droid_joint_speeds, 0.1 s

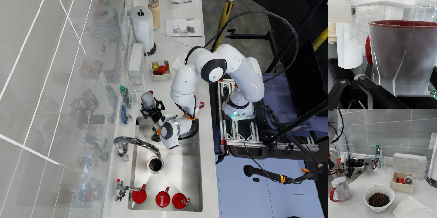R joints 2 46 30 -122 -103 73 156, 559 34 106, 52 -86 -2, 85 52 -6, 81. Camera 419 673 1262, 3 -45 -89, -100 -7 0

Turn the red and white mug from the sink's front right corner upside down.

[0.03, 0.15, -0.03, 0.09, -0.04, -0.03, 0.01, 0.54]
